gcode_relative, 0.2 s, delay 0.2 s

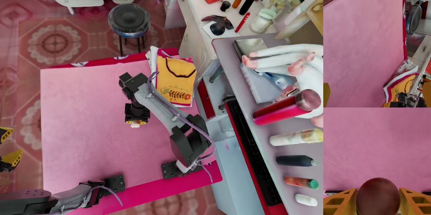R 247 -10 114, -29 19 -94, -22 -97 -13, 40. L 235 408 204, 66 -37 -65, 61 -25 75, 93. Camera 87 -19 776, 29 -17 -94, -22 -97 11

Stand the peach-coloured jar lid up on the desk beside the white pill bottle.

T1 G91 G1 X-10.6 Y-25.9 Z4.8 A-1.5 B-0.2 C-2.6 S0.0
